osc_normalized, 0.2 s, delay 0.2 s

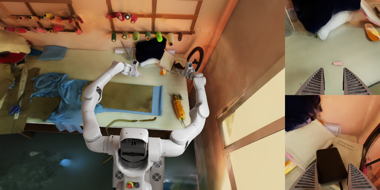R 842 -369 70, 79 23 -56, 28 -96 0, 75. L 733 40 85, 53 -23 -82, -39 -92 0, 47. Camera -188 -49 1220, 52 3 -85, 6 -100 0

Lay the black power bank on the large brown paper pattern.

[-0.012, 0.004, -0.013, 0.000, 0.005, 0.001, 0.19, 0.000, 0.000, 0.000, 0.000, 0.000, 0.000, 0.18]
